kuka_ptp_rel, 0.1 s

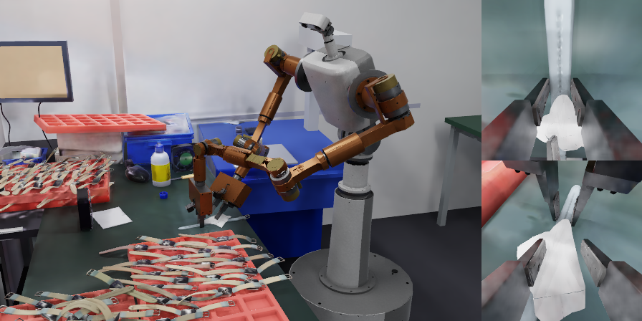R joints 153 -102 -121 -78 -8 77 35, 482 52 31, 65 21 -73, 31 -95 0, 36. L joints 2 90 -23 -56 -59 87 -66, 538 67 12, 1 0 -100, 0 -100 0, 20. Camera 968 1679 860, -32 -88 -34, -94 34 0

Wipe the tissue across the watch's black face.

R: PTP_REL {A1 0.07, A2 -0.06, A3 0.07, A4 0.36, A5 -0.07, A6 -0.43, A7 0.00}
R: GRIP(35.9)
L: GRIP(17.7)
